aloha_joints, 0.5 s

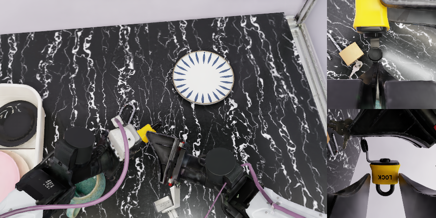R joints 40 79 23 44 -23 -106, 278 -20 188, 43 89 -18, -10 24 96, 47. L joints -39 79 43 0 18 14, 269 41 132, 42 -72 -55, -87 -49 -3, 2. Camera 55 -33 847, 41 -2 -91, -9 -100 -1
[-0.678, 1.375, 0.746, 0.004, 0.312, 0.242, 0.03, 0.704, 1.372, 0.405, 0.768, -0.406, -1.844, 0.53]

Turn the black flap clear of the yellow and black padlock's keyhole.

[-0.652, 1.391, 0.614, 0.359, 0.377, 0.190, 0.00, 0.705, 1.372, 0.408, 0.759, -0.402, -1.842, 0.00]
